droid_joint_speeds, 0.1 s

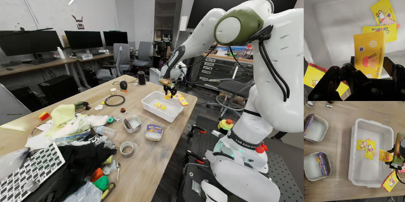R joints 5 28 -33 -122 25 143 64, 502 -268 150, 1 0 -100, 94 -33 1, 57. Camera 276 507 657, 37 -72 -59, -87 -48 3

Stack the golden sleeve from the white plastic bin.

[-0.24, -0.20, 0.07, -0.28, -0.17, 0.15, -0.88, 0.45]
